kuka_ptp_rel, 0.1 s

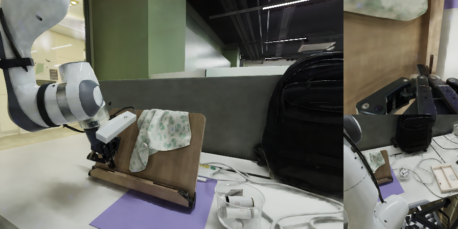R joints 30 28 -19 -144 -21 192 -53, 516 119 67, 35 0 -94, -93 3 -35, 0. Camera 82 -327 316, 89 44 -12, 45 -89 1

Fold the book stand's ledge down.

PTP_REL {A1 0.19, A2 0.48, A3 -0.14, A4 0.02, A5 0.11, A6 0.49, A7 0.06}
GRIP(0.3)
